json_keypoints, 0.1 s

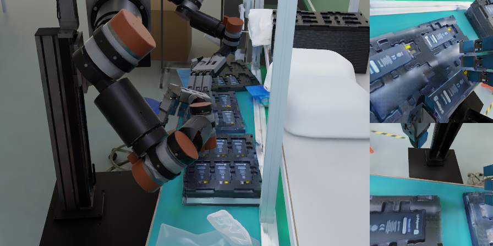R 215 -139 95, -36 -18 -91, -53 -77 36, 138, tips -101 -34 149, -160 -196 130, -132 -216 127, -103 -234 125. L 360 135 56, 18 -9 -98, -5 -100 8, 81, tips -102 49 144, -128 160 144, -89 159 142, -58 168 137. Base. Camera 140 -1597 872, 8 88 -47, 100 -9 0
{"right": {"points": [258.9, -118.1, 204.9, 256.7, -78.5, 66.9, 173.5, -199.8, 123.3], "thumb": [-101.0, -34.0, 149.5], "index": [-160.1, -195.5, 130.5], "middle": [-132.3, -215.6, 127.1], "ring": [-103.3, -233.9, 124.8]}, "left": {"points": [338.0, 145.3, 173.8, 357.1, 84.5, 60.2, 362.3, 185.2, 52.3], "thumb": [-101.9, 49.0, 143.6], "index": [-127.6, 160.0, 143.7], "middle": [-89.0, 159.1, 142.0], "ring": [-57.7, 168.2, 137.4]}, "base": [0.0, 0.0, 0.000]}

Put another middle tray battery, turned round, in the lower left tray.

{"right": {"points": [258.6, -118.1, 204.9, 257.0, -77.8, 66.6, 173.1, -200.5, 123.4], "thumb": [-100.9, -34.0, 149.5], "index": [-159.7, -195.1, 130.8], "middle": [-132.1, -215.3, 127.4]}, "left": {"points": [340.5, 137.1, 177.8, 362.2, 78.5, 64.0, 361.8, 177.3, 56.2], "thumb": [-101.9, 48.9, 143.6], "index": [-128.2, 160.9, 143.6], "middle": [-89.0, 159.0, 142.0], "ring": [-57.7, 168.1, 137.4]}}
